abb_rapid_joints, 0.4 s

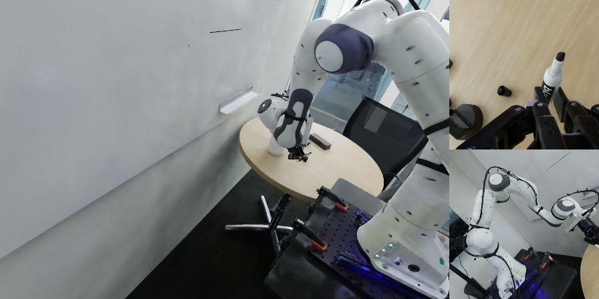R joints 11 54 -36 -119 -29 143 -1, 371 -348 84, -47 -58 -66, -31 81 -49, 17. Camera 165 678 685, 42 -71 -56, -77 -61 19
MoveAbsJ [10.5,53.9,-35.7,-119.2,-29.2,143.1,-0.9], vmax, fine, tool0;
g_MoveTo 16.6;

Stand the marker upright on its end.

MoveAbsJ [9.1,52.1,-32.4,-118.7,-41.5,137.2,-30.4], vmax, fine, tool0;
g_MoveTo 0.0;
